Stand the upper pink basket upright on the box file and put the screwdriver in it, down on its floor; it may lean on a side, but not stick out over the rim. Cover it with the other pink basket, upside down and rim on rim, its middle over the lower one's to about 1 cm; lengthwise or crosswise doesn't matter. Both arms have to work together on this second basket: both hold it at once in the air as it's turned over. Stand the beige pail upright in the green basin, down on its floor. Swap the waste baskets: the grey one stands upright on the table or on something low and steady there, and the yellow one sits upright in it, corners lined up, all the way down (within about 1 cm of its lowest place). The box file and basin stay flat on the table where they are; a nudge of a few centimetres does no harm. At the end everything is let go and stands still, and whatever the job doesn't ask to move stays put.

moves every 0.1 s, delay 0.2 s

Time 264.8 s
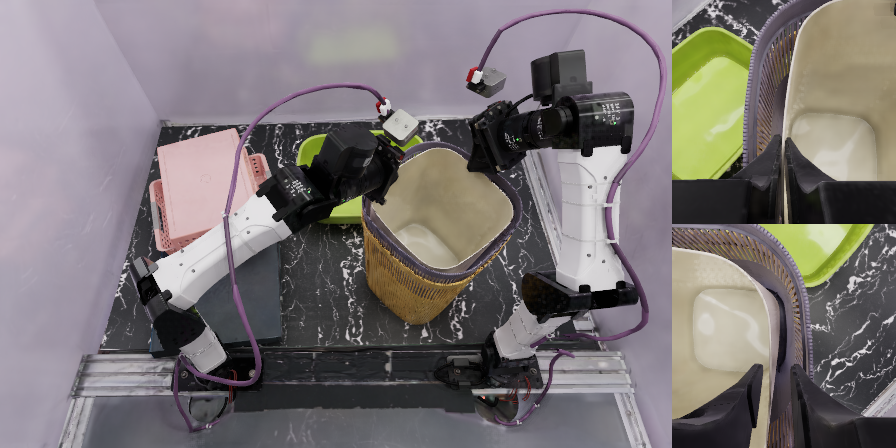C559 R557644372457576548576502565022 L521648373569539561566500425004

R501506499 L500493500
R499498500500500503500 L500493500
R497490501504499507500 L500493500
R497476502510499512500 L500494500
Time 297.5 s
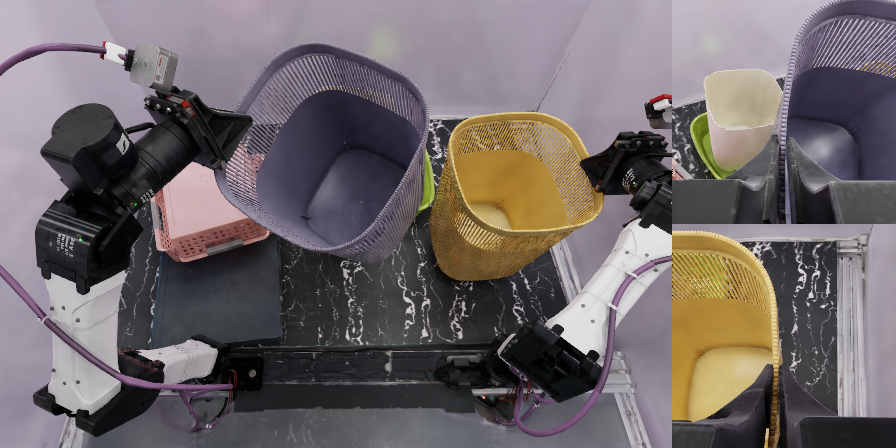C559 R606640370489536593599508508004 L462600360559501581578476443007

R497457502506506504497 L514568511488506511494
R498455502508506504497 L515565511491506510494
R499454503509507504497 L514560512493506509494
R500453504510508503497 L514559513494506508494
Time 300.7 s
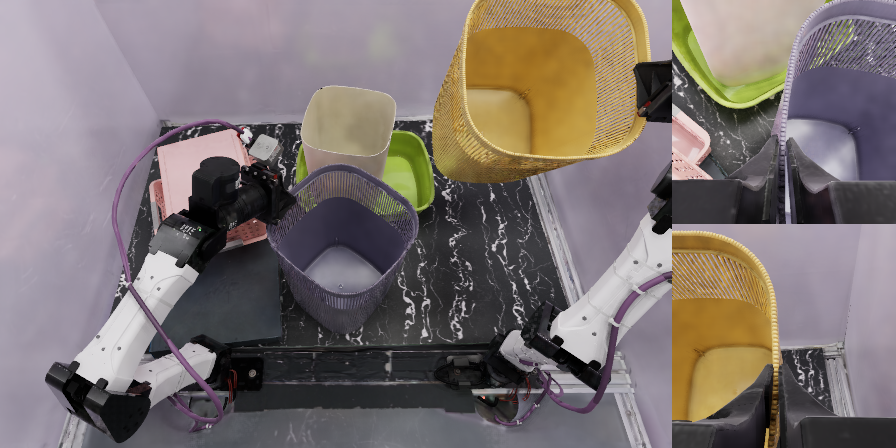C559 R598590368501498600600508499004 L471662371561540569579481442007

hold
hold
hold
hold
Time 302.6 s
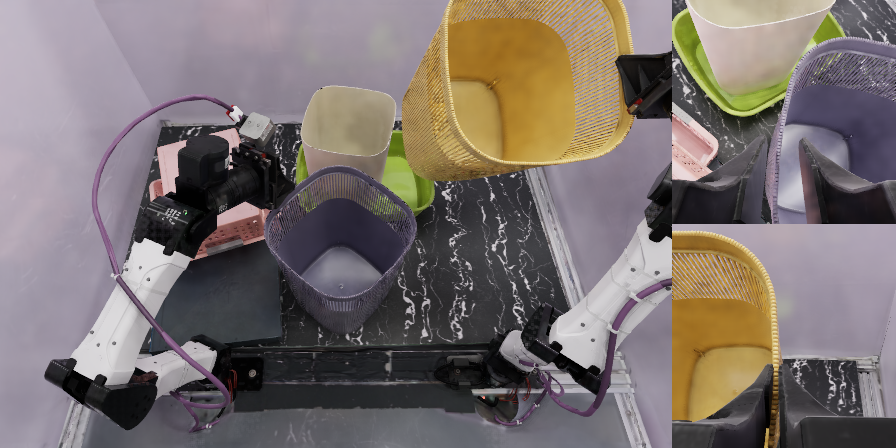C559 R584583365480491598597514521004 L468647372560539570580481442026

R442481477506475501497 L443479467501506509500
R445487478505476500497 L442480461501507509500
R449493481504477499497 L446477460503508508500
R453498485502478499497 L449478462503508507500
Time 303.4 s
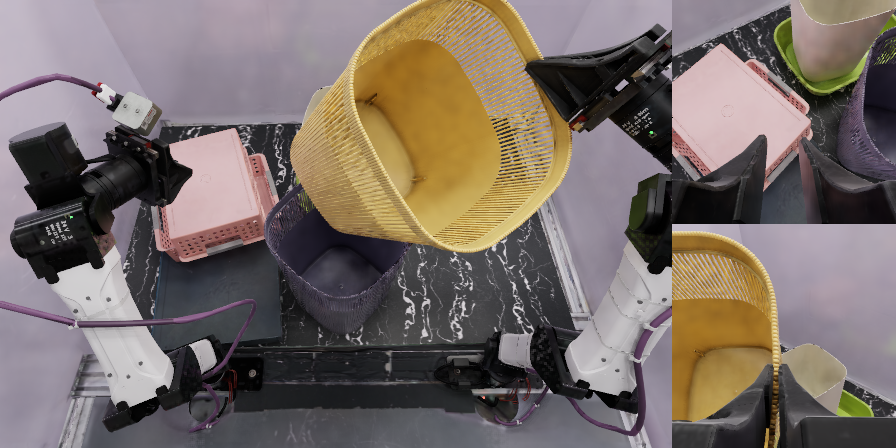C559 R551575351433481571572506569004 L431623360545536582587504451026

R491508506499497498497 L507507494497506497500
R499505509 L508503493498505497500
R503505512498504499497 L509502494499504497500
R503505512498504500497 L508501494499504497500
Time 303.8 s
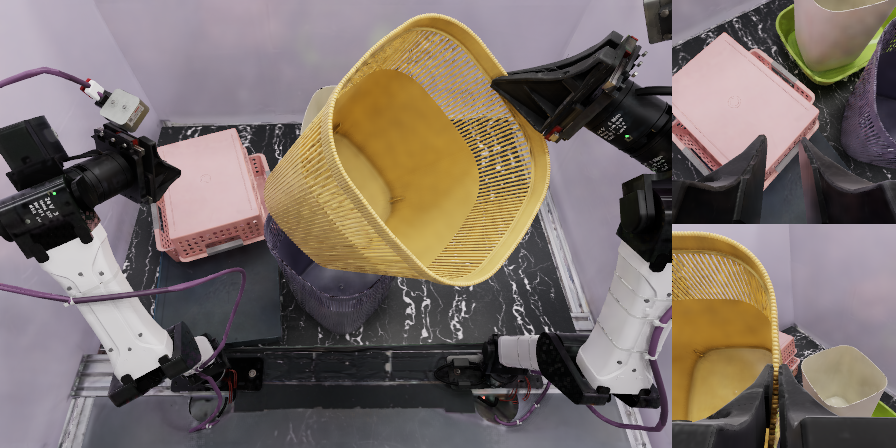C559 R543577348421483560560506580004 L427625361546539580586502449026

R503505512498504500497 L507503496499503497500
R503505511498504500497 L506503496499503497500
R504505511497504500497 L505503497498503497500
R505505511497504501497 L504504498498502497500
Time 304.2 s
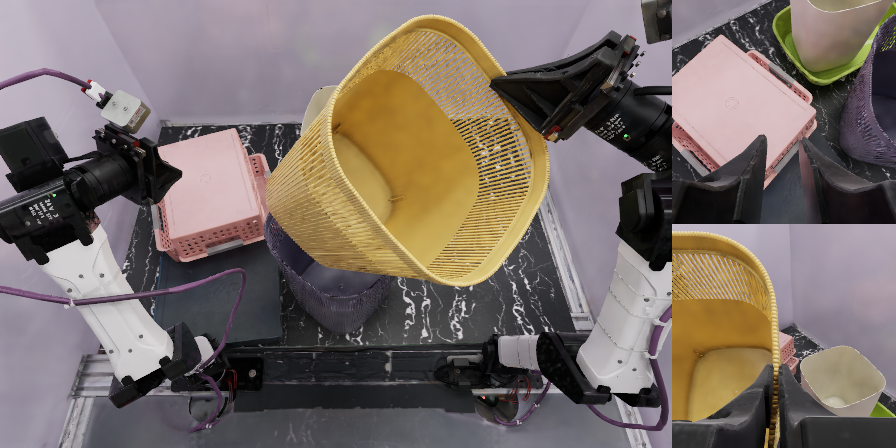C559 R542578348421483559559504580004 L428624360548538579585503448026

R504503508497504501497 L501504500498501498500
R503501503498503501497 L500503500
R502501502 L498502501
R500499498 L498501501
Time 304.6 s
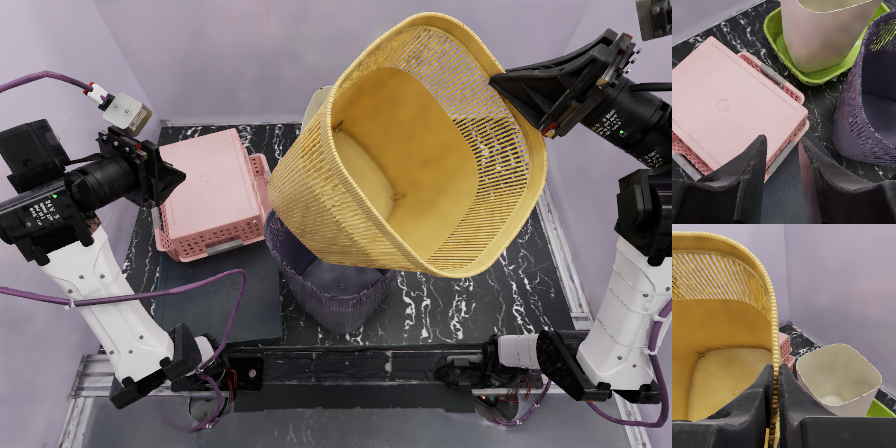C559 R543579351423484562561506579004 L429625359550538578584500445026

R499497495
R499496494
R499497495
R499498496
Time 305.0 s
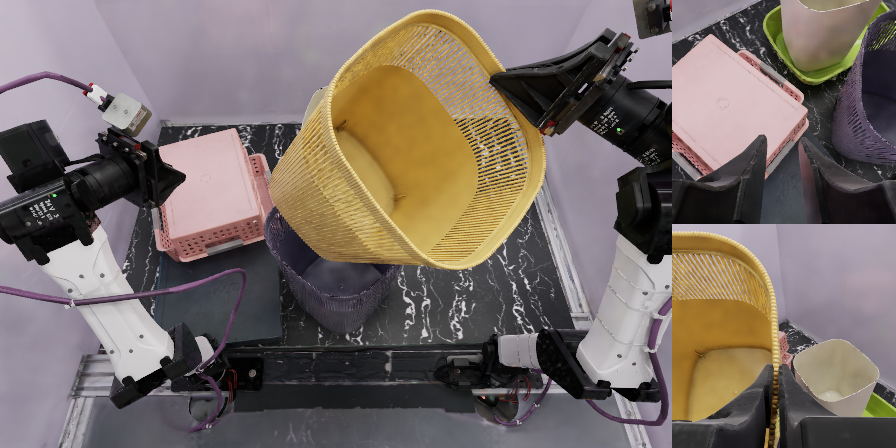C559 R544579352424485564563508577004 L429625359550538577584500446026

R498499497
R498498496
R498499497
R499499495501501500497
R500500494501504500497
R500501490501505500497
R501501489501507500497
R501507497499507499497
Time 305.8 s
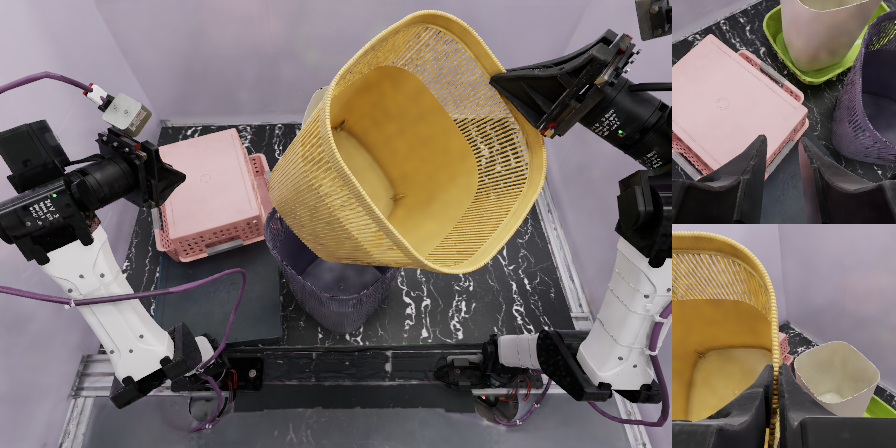C559 R543579351424485563563507577004 L429625359550538577584500446026

R500513506498507497497
R494525519494507493497
R489535529491507490497
R483541534489506488497
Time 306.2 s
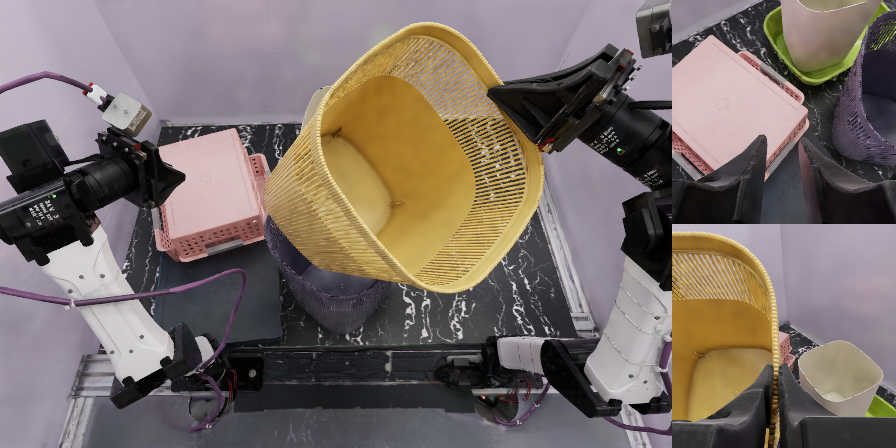C559 R541579346425485564564506577004 L429625359550538578584500446026

R481543535489506487497
R481542537490507486497
R480539534492506486497
R480536530493504487497
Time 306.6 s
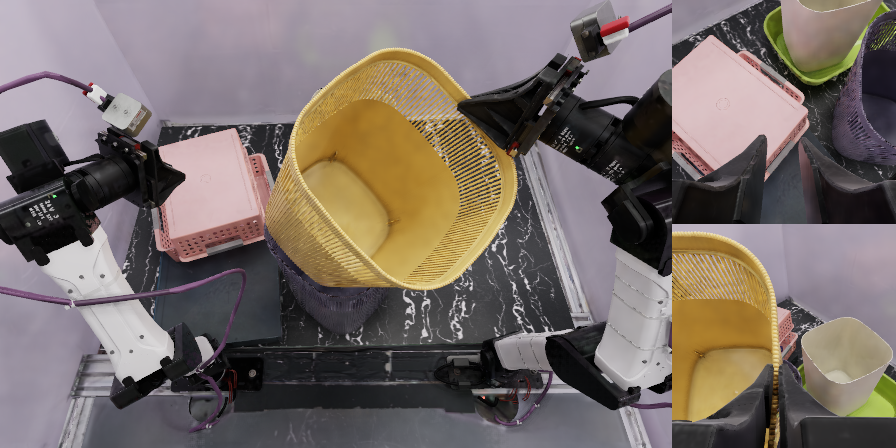C559 R534590352424499565564508576004 L429625359550538578584500446026

R480530522496502489497
R479527519496500490497
R476528519496499490497
R474533521494498489497
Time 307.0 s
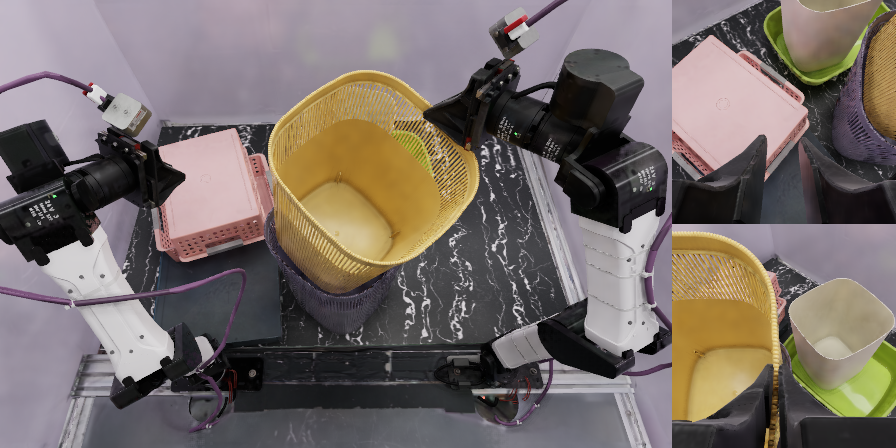C559 R528603362428517567569509572004 L429625359550538578584500446026

R473536521494497489497
R475534518495497491497
R477531514497496493497
R479532512499496495497
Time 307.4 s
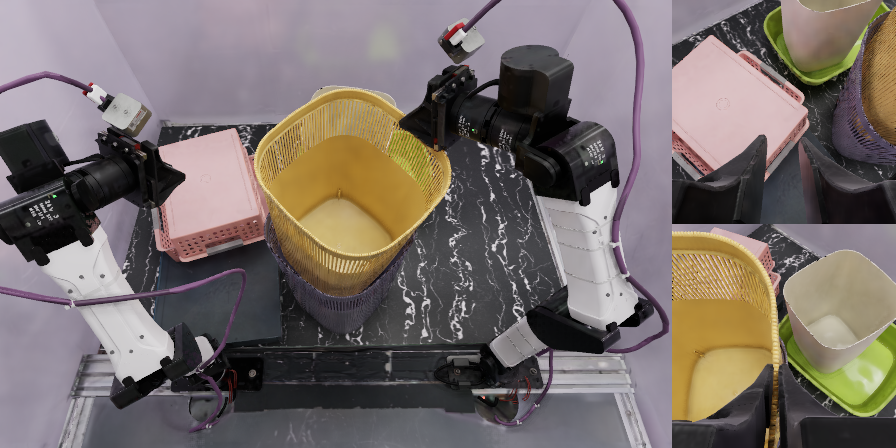C559 R521614369432532565571508570004 L429625359550538578584500446026

R479533513501495496497
R482532509504495499497
R487525503507495502497
R493520496509495504497
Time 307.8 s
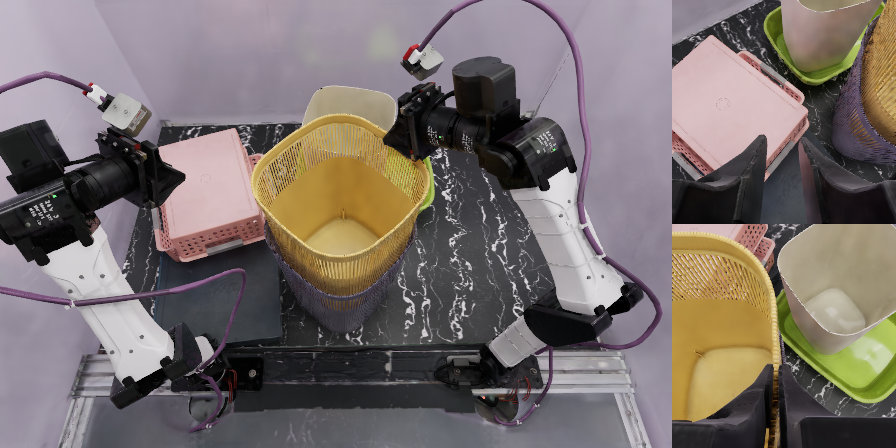C559 R516630374436545562572508569004 L429625359550538578584500446026

R496521496509496505497
R495520498508496504497
R493518500506496503497
R493514500506496502497
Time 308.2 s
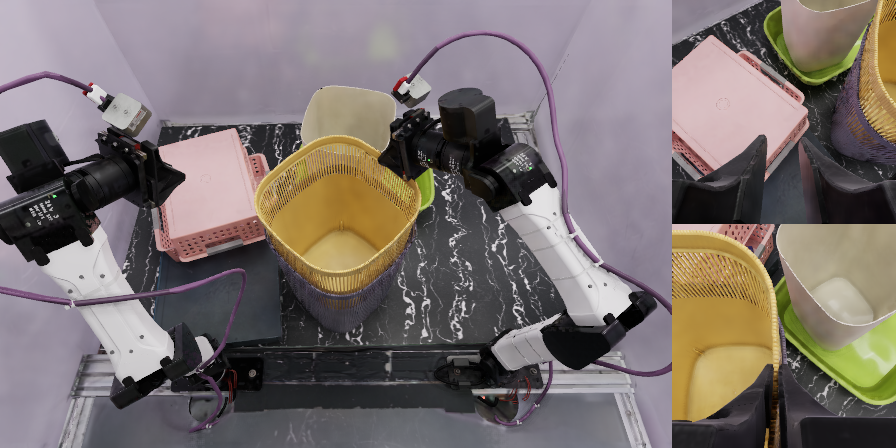C559 R515642374435545561571508570004 L429625359550538578584500446026

R493513499505496502497
R495510497505496502497
R496506496504496502497
R496504497503496501497
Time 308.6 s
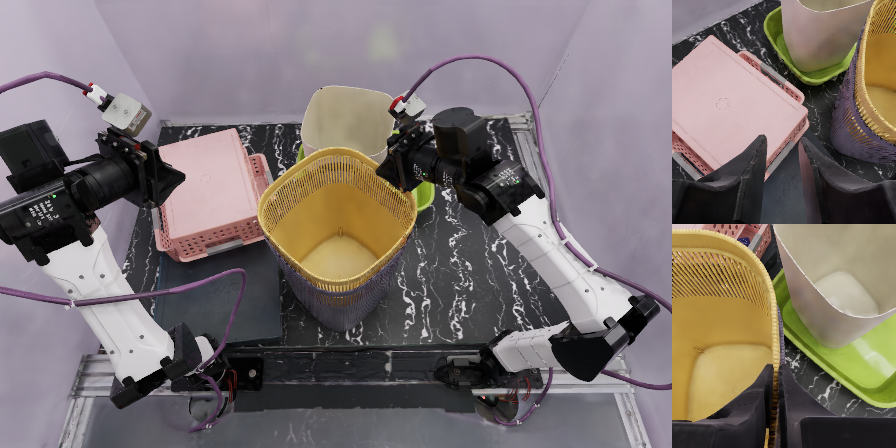C559 R515650374435545562571508570004 L429625359550538578584500446026

R495504498503496500497
R495504498502495500497
R495504498502495500497
R495503497502495500497
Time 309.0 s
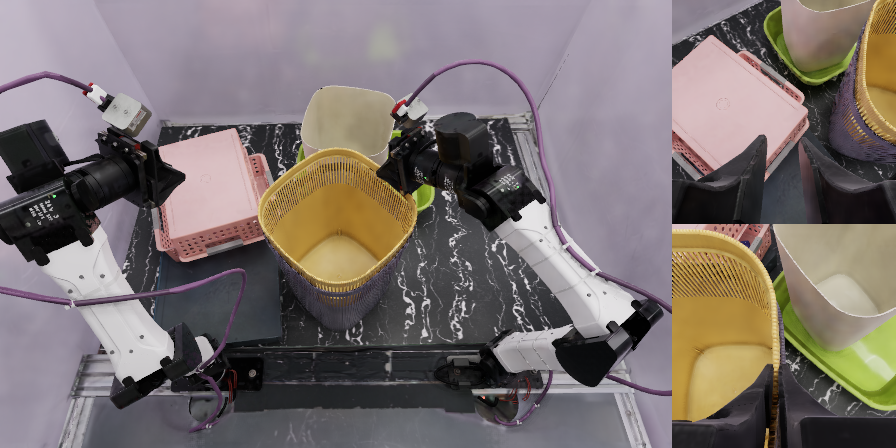C559 R515650374435543562571508570004 L429625359550538578584500446026

R495503497502495500497
R496503498502496499497
R497503498502496499497
R497503497501497499497
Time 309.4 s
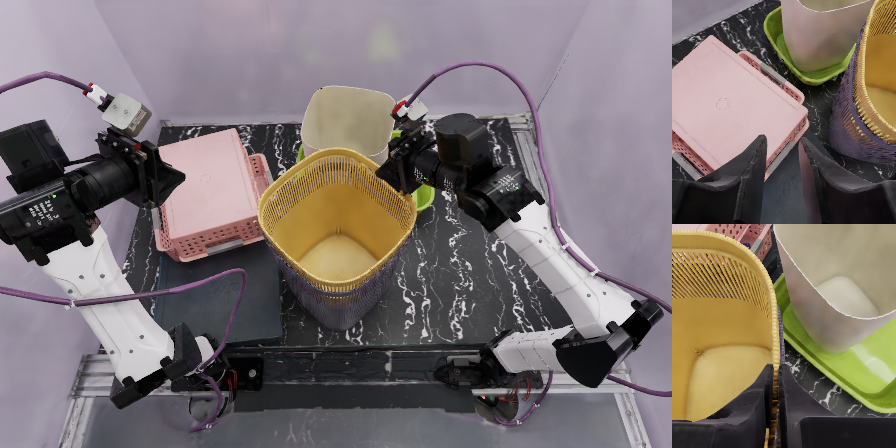C559 R515651374434542563571507570004 L429625359550538578584500446026

R498503497501497498497
R499503497
R500503497
R500503497
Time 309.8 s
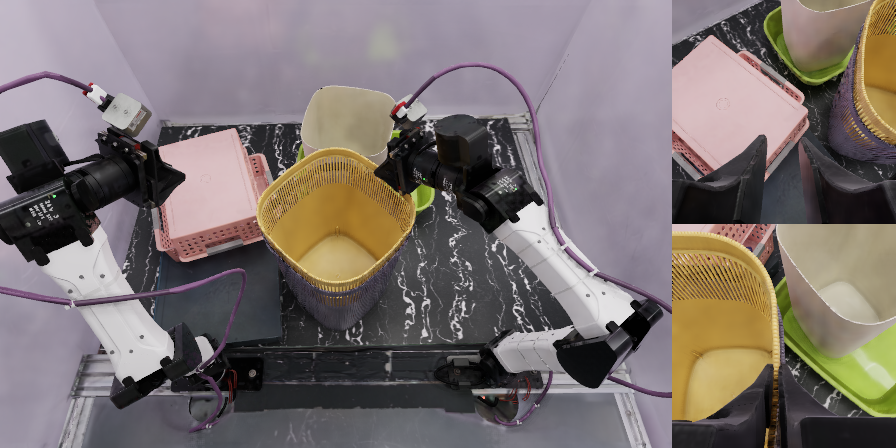C559 R514651374433541562570507571004 L429625359550538578584500446026

R500503497
R500503497
R500503497
R500503497
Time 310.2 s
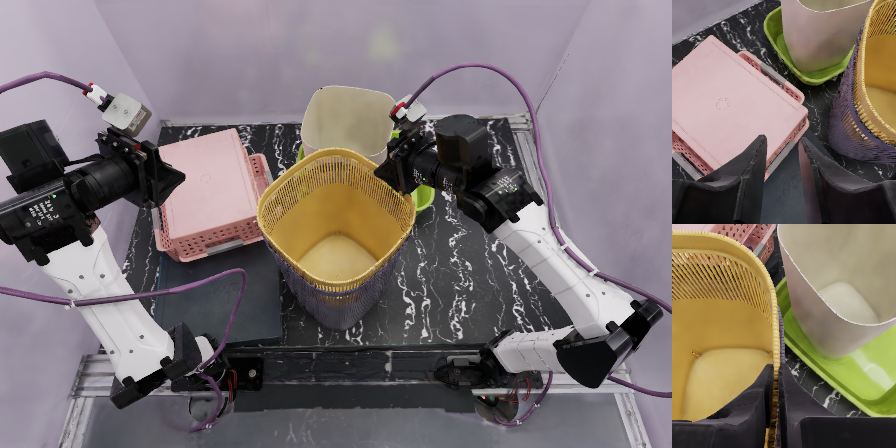C559 R514651374433540562570506572004 L429625359550538578584500446026

R500503497498500499523
R501503498498500499523
R501503498498500500520
R504502501498502500500
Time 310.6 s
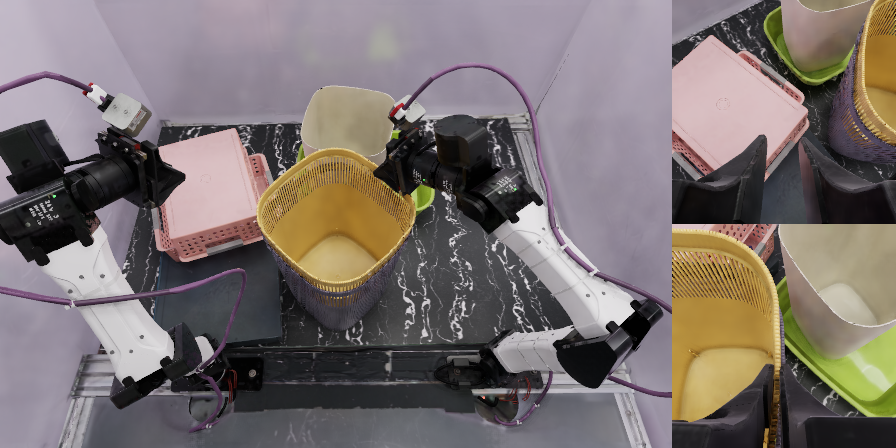C559 R513651373432541560568504574024 L429625359550538578584500446026

R504501503498503501500
R504501503498503501500
R503500503499503501500
R503496501498503500500
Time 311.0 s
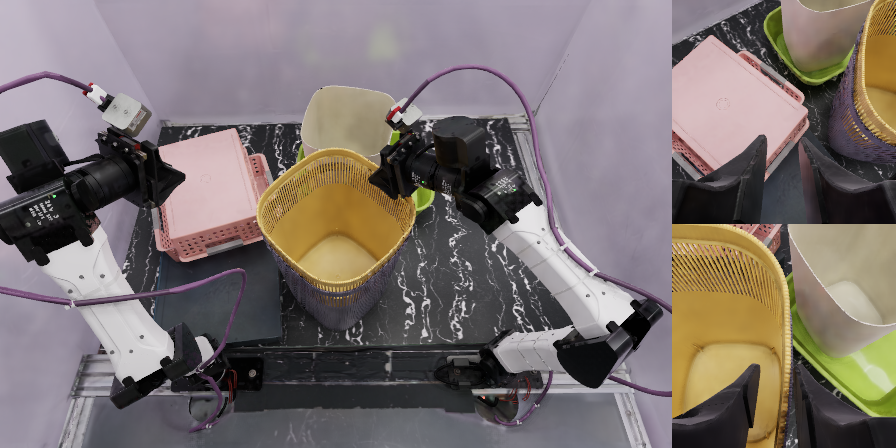C559 R513651373431542559567504574026 L429625359550538578584500446026

R504493500497502499500
R505480500497502499500
R505468502
R509462507498503499500
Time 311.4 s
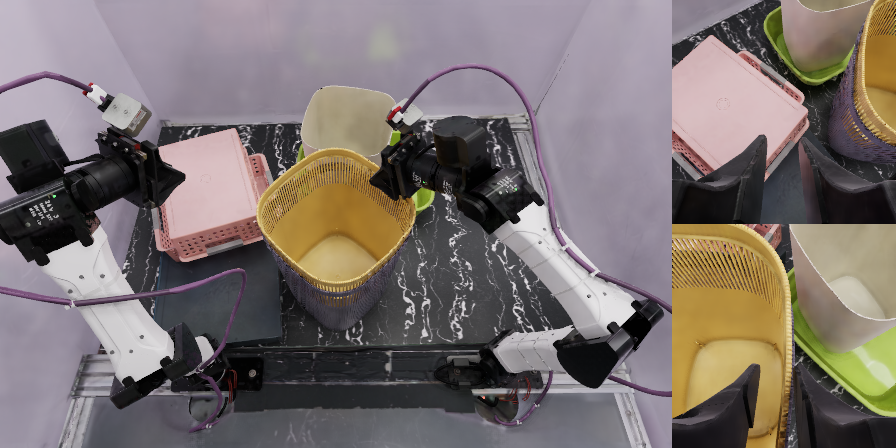C559 R514650372432543559567506574026 L429625359550538578584500446026

R516463510497505499500
R534473516497512499500
R550483520497517499500
R562494522496520498500
